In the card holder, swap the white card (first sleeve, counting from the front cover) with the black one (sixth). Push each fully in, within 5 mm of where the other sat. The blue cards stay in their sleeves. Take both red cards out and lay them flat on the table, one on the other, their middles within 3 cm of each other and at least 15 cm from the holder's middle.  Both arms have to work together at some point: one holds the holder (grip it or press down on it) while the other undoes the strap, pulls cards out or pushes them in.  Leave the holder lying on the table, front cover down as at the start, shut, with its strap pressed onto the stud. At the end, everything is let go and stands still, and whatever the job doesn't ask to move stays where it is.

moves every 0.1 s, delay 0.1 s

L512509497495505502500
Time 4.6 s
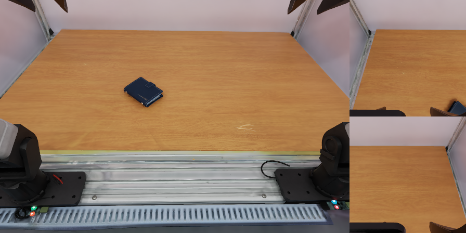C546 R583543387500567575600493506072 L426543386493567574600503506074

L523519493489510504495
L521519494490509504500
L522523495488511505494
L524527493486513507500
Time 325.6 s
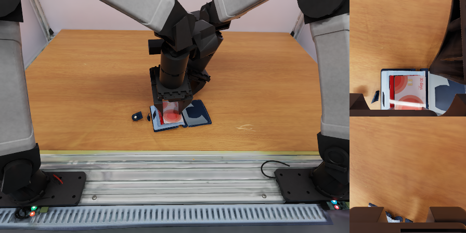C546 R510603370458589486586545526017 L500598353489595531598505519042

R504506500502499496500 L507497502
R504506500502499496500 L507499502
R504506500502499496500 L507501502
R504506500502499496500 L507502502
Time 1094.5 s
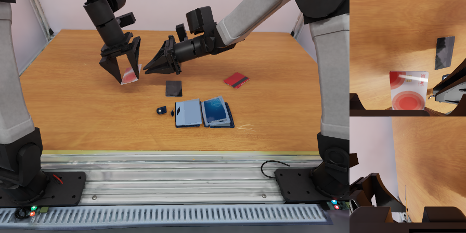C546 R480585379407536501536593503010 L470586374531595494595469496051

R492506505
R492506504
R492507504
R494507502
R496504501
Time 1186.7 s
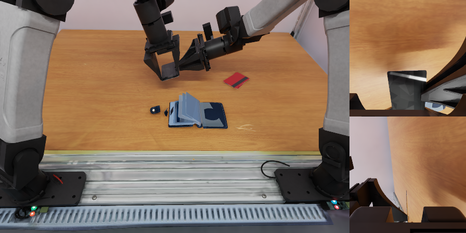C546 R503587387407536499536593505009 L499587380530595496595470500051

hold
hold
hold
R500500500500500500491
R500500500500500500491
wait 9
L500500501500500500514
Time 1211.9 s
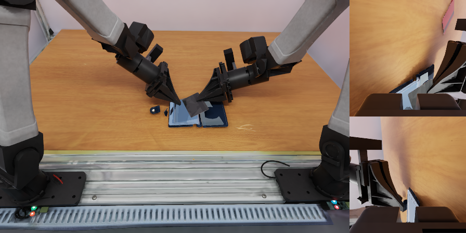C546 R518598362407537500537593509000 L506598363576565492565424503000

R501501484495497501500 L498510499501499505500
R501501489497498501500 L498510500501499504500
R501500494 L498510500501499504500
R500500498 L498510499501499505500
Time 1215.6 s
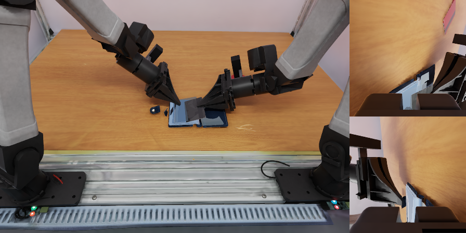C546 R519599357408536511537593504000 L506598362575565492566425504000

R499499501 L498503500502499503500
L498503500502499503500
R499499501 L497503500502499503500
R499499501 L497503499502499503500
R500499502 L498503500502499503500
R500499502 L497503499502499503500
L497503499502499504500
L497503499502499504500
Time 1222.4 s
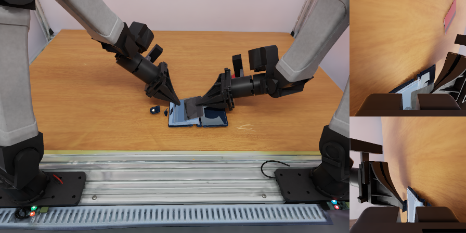C546 R518599359408536516537593505000 L506598362575566492566425504000

L498504499502499503500
L498504499502499503500
L498503499502499503500
L498504499502499503500
R499500499499499500514 L498504499502499503500
R499499500499499500507 L498504499502499503500
R499497499500499501507 L498504499502499503500
R500498497 L498503499502499503500
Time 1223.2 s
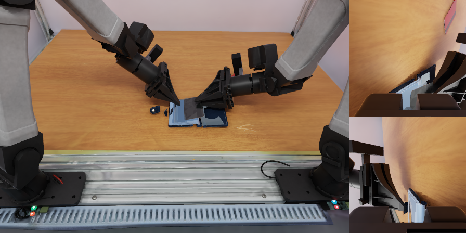C546 R518598360408536516537593505012 L506598362575566492566425504000

R499497497499499500510 L498504499502499503500
R499496497 L498504499501499503500
R499495497500499501507 L498503499501499503500
R499493497501499501505 L498503499501499503500
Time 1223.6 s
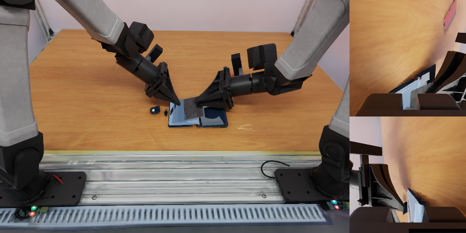C546 R518598360408537516538592504011 L506598362575566492566425504000

R499494497501499498500 L498503500502499503500
R499495497501499496500 L498503500502499503500
R499495498503499494500 L498503500502499503500
R499495499505498494500 L498503500502499503500
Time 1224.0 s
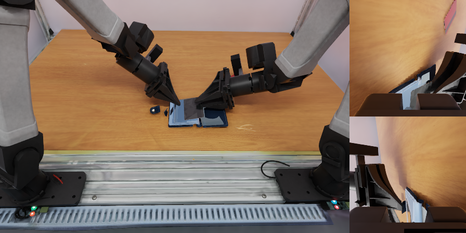C546 R518599359410541515541591500014 L506598362575566492566425504000

R499496500505498493500 L498503500502499503500
R499497500505498493500 L498503500502499503500
R499497500506498493500 L498503500502499503500
R499497501506498492500 L498503500502499503500
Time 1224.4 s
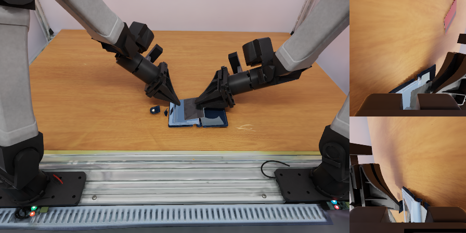C546 R518599359413548513548588499014 L506598362575566492566425504000

R499497501506498492500 L498503500502499503500
R499497501506498492500 L498503500502499503500
R500497501506498492500 L498503500502499503500
R500496501506498493500 L498503500502499503500
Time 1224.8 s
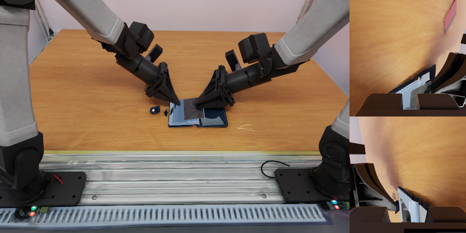C546 R519600359417555512555583499014 L506598362575566492566425504000

R500496501506498493500 L498503499502499503500
R500496501505498493500 L498503499502499503500
R500496501505499493500 L498503499501499503500
R500496501505499493500 L498503499501499503500
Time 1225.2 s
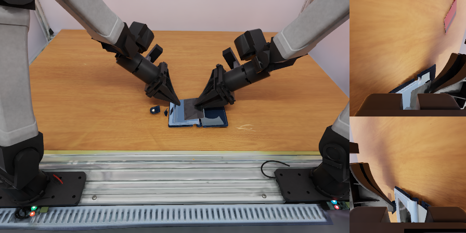C546 R519600358422561510562579500014 L506598362575566492566425504000

R500495501505499492500 L498503500502499503500
R500495502505498492500 L498503500502499502500
R500495502505498493500 L498503500502499502500
R500495502505498493500 L498503499501499503500
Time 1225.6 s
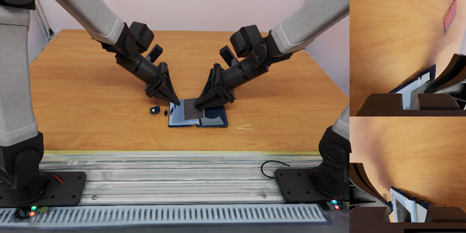C546 R519600358428569509569572500014 L506598362575566492566425504000

R502495502505498495500 L498503499501499503500
R503495502506499498500 L498503499501499503500
R504496501505499499500 L498503500502499502500
R505496500505499500500 L498503500502499502500
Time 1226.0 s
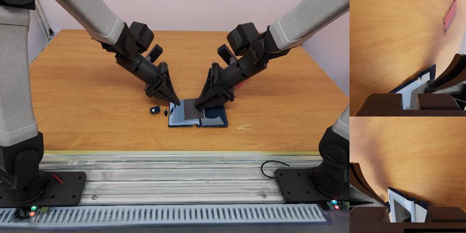C546 R520601358431572509573569501014 L506598362575566492566425504000

R506497500504499500500 L498503499501499503500
R507497498504499500500 L498503499501499503500
R508497498503499500500 L498503499501499503500
R509497497 L498503500502499502500
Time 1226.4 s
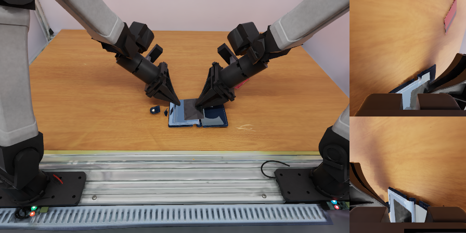C546 R520601359431572510573569503014 L506598362575566492566425504000

R511497496501499498500 L498503500502499502500
R513497494500498497500 L498503499501499503500
R513496495500497497500 L498503499
R511494499502497497500 L498503499
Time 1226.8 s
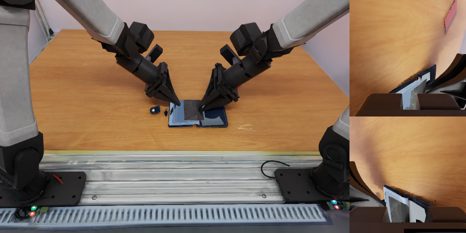C546 R523601357434574507575566501014 L506598362575566492567425504000

R507493502504497498500 L498502500
R505493502504497496500 L498502500
R505495501502497493500 L498502500
R504496501502497490495 L498502500
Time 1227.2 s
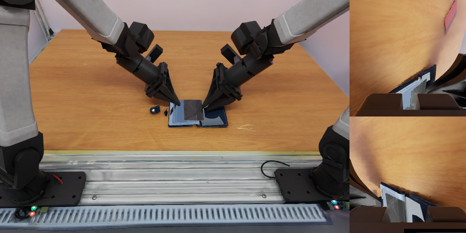C546 R525600357436577504577564502014 L506598362575566492567426504000

R504498502503498489495 L498502500
R503500500502497488500 L498502500
R505502498501497487500 L498502500
R505503499501497487500 L498502500
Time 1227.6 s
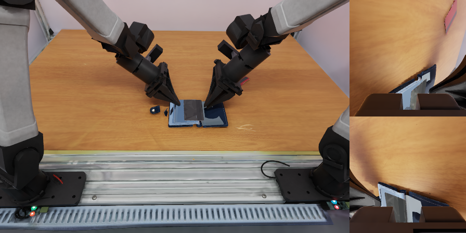C546 R526599357443582502582557502007 L506598362575566492567426504000

R505506499500497486500 L498502500
R506508498499497486500 L498502500
R506509498498497486500 L498502500
R507508498499497486493 L498502500
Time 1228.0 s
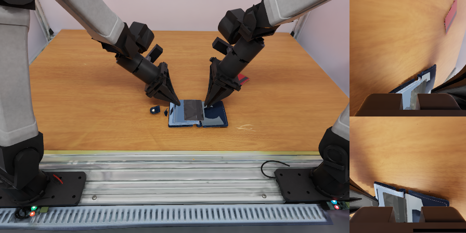C546 R526597357455589499589545503007 L506598362575566492567426504000

R506508498499497486493 L498502500
R505507498500498490500 L498502500
R505507498500499493500 L498502500
R505506497500499495500 L498502500
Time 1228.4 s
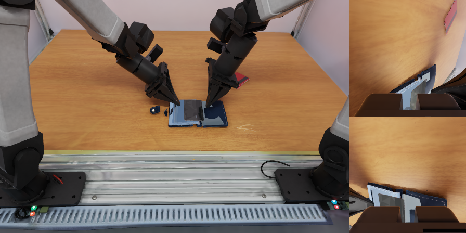C546 R526598357464593498593536505000 L506598362575566492567426504000

R504506497499499496500 L498502500
R503505497499499497500 L498502500
R503505496499499497500 L498502500
R503504496 L498502500
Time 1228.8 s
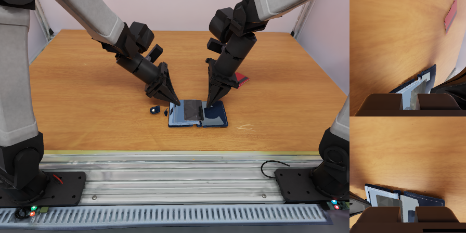C546 R527598357466594498594534505000 L506598362575566492567426504000

R502503497 L498502500
R502503498 L498502500
R502502498 L498502500
R502501498 L498502500
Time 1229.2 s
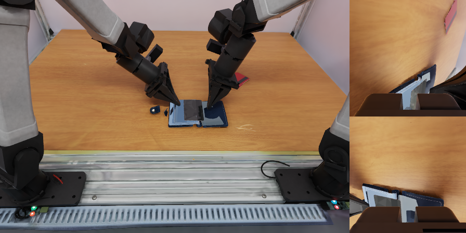C546 R527599357468595497594532505000 L506598362575566492567426504000

R501501498 L498502500
R501501498 L498502500
L498502500
L498502500
L498502500
L498502500
L498502500
L498502500
L498502500
R499503499 L498504500
R497505499 L499505501
R496506500 L499506500
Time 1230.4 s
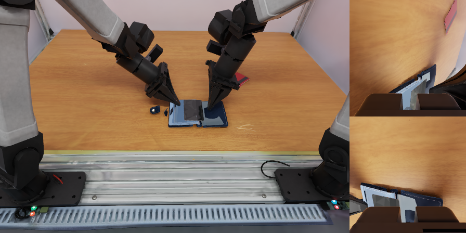C546 R528599356468595497595532506000 L506598362575566492567426504000

R495508500 L499508500
R496507501 L499507500
R498505500 L499507500
R497503501 L499507500
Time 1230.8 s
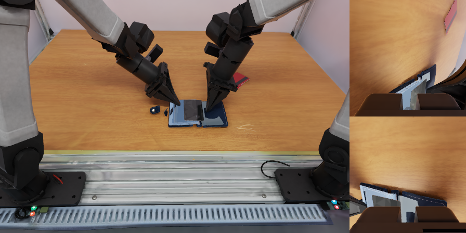C546 R527600356468595496594532507000 L506598362574566492567426504000

R495502502 L499507500
R493502502 L499507500
R493502503 L499508500
R492501504 L499507500
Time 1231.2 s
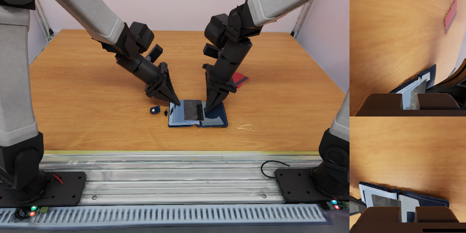C546 R526601355469595495595532508000 L506598362574566492567426504000

R491500506 L499507500
R490499506501503501500 L499507500
R490498507501503501500 L499507500
R489498508502503501500 L499507500
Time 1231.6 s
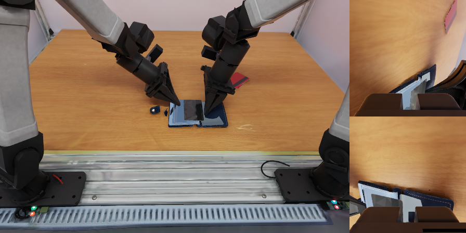C546 R525602354469595494595531507000 L506598362574566492567426504000

R489497509502503501500 L499507500
R488496510502502502500 L499507500
R488496511502502502500 L499507500
R488495512503502502500 L499507500
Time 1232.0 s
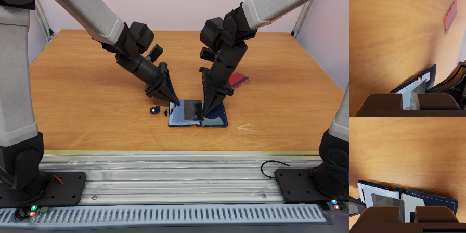C546 R524602353470595494595530507000 L506598362574566492567426504000

R487494512503503502500 L499507500
R486493512503503503500 L499507500
R485493512503503503500 L499508500
R485493512503502503500 L499507500
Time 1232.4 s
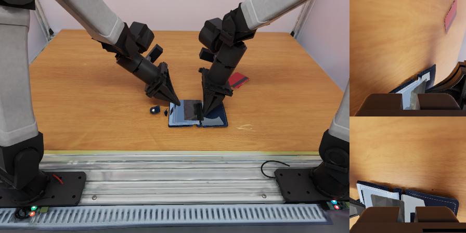C546 R524603353471595494595530507000 L506598362575566492567426504000

R486493512503502503500 L499507500
R486493512502502504500 L499508500
R486493512502502504500 L499507500
R486493512502502504500 L499507500
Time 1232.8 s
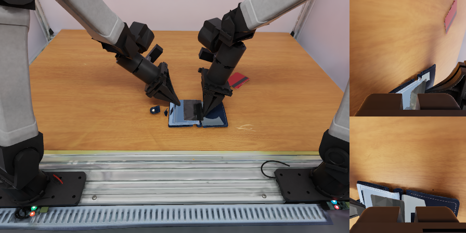C546 R524603353471596494595529507000 L506598362575566493567426504000

R487492511502502504500 L499507500
R489493510502502504500 L499508500
R489493509502502504500 L499507500
R492493507502502503500 L499507500
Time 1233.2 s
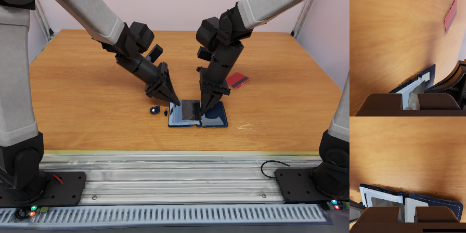C546 R522603354471596495595529506000 L506598362575566492567426504000

R494494504501501503500 L498507500
R496495503 L499507500
R497496502 L499507500
R499497500 L499508500
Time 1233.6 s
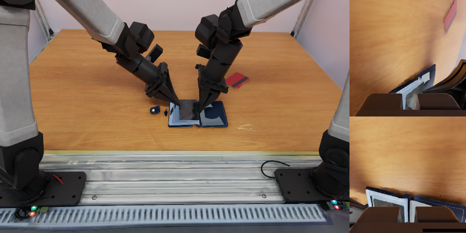C546 R521602356469595496595531505000 L506598362575566492567426504000

R499498500 L499507500
R499498500 L499508500
R500498500 L499507500
L499507500
L499507500
L499508500
L499507500
L499507500
L499507500
L499507500
R498498499 L499508500
R497498499 L499507500
R496498500 L499507500
R495498500 L499507500
R494498500 L499507500
R493497500 L499507500
R493497500 L499507500
R493498500 L499507500
R493498500 L499507500
R493498500 L499507500
R493498500 L499508500
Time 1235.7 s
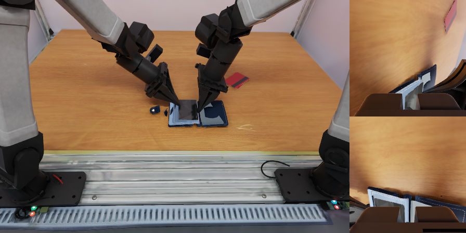C546 R521601356469595496595531505000 L506598362575566493567426504000

R494499500 L499508500
R494499500 L499508500
R494499500 L499507500
R494499500 L499507500
R494499500 L499508500
R494499500 L499508500
R494499500 L499508500
R494499500 L499508500
R494499500 L499507500
R494499500 L499508500
R498498499 L499507500
R503498499 L499507500
R508498499 L499507500
R512498499 L499508500
R516493498500500499514 L499506500
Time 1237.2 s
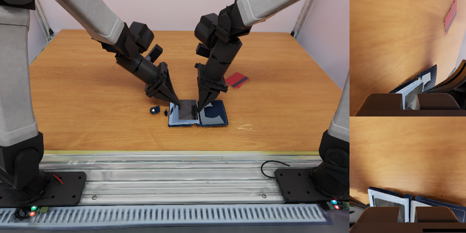C546 R521601356469595496595531506000 L506598362575566493567425504000

R520489497500500497509 L500503500
R523486497501500495515 L500501500
R522483498502499495500 L500499500
R527495497501499490523 L500496501
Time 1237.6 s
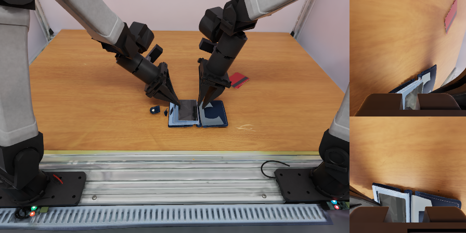C546 R522597356467594496594533505011 L506598362575566492567426504000

R532507496500500487520 L501492502502499502500
R533513496500500485529 L501489502
R535514497500500483518 L501485502
R536514498501500482530 L502486502
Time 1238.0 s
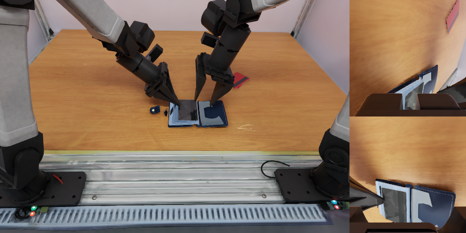C546 R523593356469595496595532505051 L506598362573568492569427505000

R536514499501499482517 L503486503503500498500
R533518498501499484510 L498487505505500497500
R530520498500499486500 L493488506505500497500
R528523497500500487500 L487490505506500496500
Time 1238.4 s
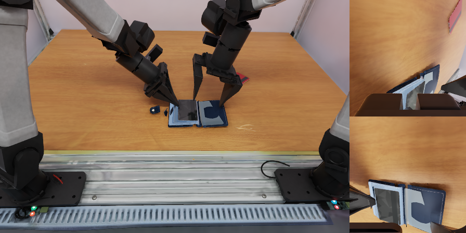C546 R526593356474597497596526506075 L505598362572569492569428505000

R527525496499500488500 L483491505506500496500
R527525495499500488500 L487493506505500496500
R529525492497500487500 L499489508505501493500
R530525491497500486500 L507487509505501491500
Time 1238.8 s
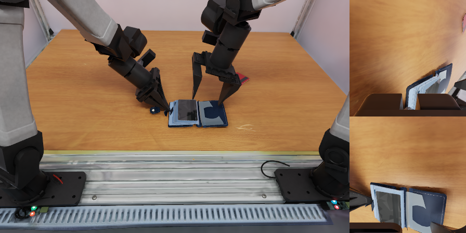C546 R525593358473596499596527506075 L499603360568573493573432504000

R530525490496500486500 L508491509504501491500
R530525490496500487500 L508491508503500492500
R529525490496500487500 L508490508503500493500
R527523490496499488500 L507490507502500495500
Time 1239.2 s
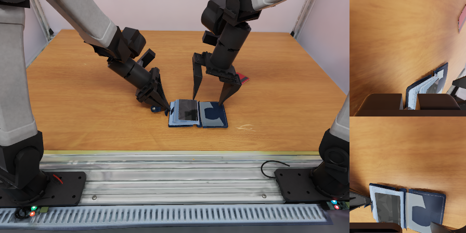C546 R527594358475597499597525506075 L499603361571570494570429503000

R520516492498499490500 L506492507502500495500
R512508496499499494500 L505494507501500496500
R506502499 L505495506501500496500
R502501499 L505497506500500496500
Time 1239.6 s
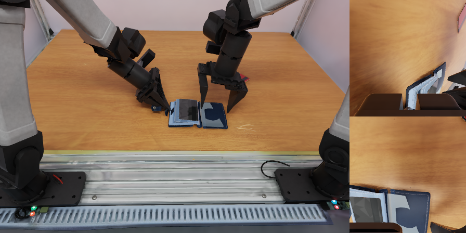C546 R532599356484599497598516506075 L499603361571570494570429503000

L504499506500499497500
L504501505
L504503504500499499500
L503505504499499500500
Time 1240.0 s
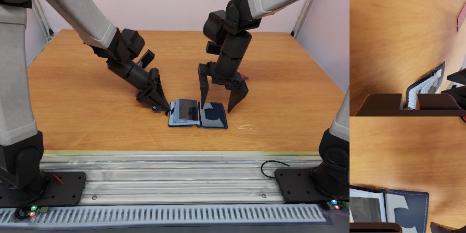C546 R532599356485599497599516507075 L499603361573568493569427504000

L503505504
L503505504
L503504504
L503504504
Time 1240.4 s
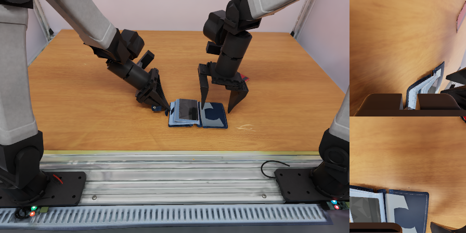C546 R533599356485599496599515507075 L499603361574567492568427504000

L503504504
L503504504
L503504504
L503505504
L503504504
L503504504
L503504504
L503504504
L503504504
R500501502 L503504504
R501503504 L503504504
R501504505 L503505504
R501503507 L504504504
R499503507 L503505504
R498503507 L503504504
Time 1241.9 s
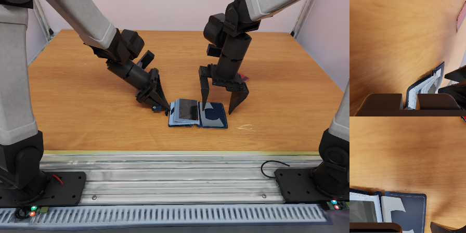C546 R533601356486599495599514505075 L499603361574567492568427504000

R497503506503499502500 L503504504
R497503506503499502500 L503505504
R495502505 L503504504
R493501504 L503504504
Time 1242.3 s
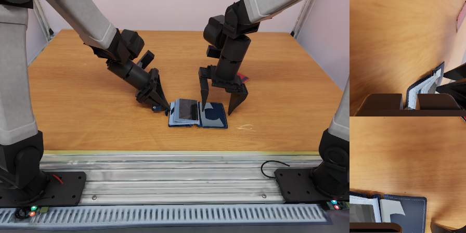C546 R533602356486599495599514505075 L499603361574567492568427504000

R490500505 L503504504
R488498506 L503504504
R486497507503499502500 L503504504
R483497507503500502500 L503504504
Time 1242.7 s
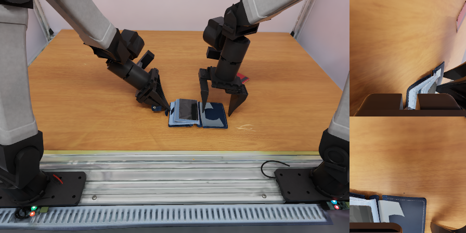C546 R533603356487599494599514505075 L499603361574567492568427504000

R483494507502500503500 L503505504
R484492507502500505500 L503504504
R484490507502499507500 L503504504
R484487507502499508500 L503504504
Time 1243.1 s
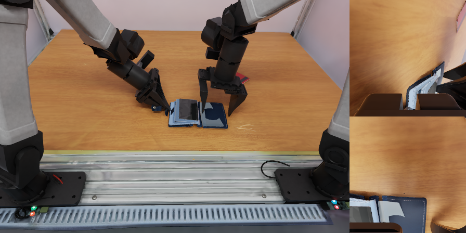C546 R533603356488599494599512505075 L499603361574567492568427504000

R485486508503499508500 L503505504
R486484509504499508500 L503505504
R487481510504500511500 L503505504
R488479510505500515500 L503504504
